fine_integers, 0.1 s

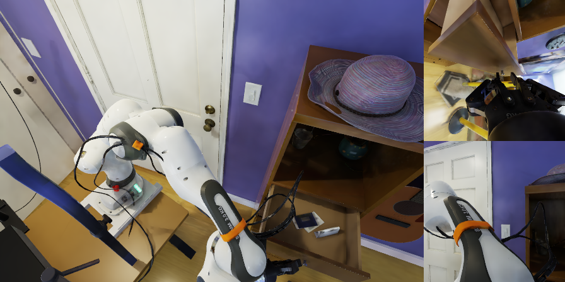R 776 82 -424, 54 72 -44, 51 14 85, 36. Camera 651 -211 404, -37 53 -76, 82 57 0
77582,8209,-42398,11889,22379,15586,3595

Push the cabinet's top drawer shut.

77397,8548,-42403,11970,22370,15585,3627
